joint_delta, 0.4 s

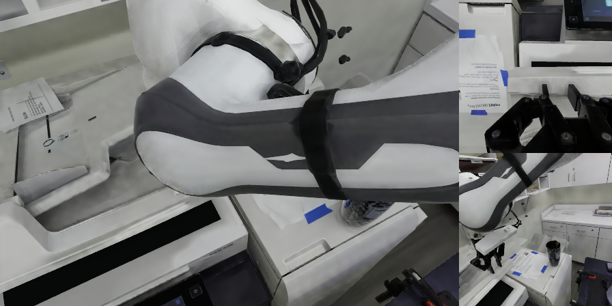R joints 23 2 1 -119 0 122 27, 509 229 205, 0 2 -100, 7 100 2, 34. Camera 235 333 692, 48 -30 -82, -53 -85 0

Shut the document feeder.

R506527506418485602525499
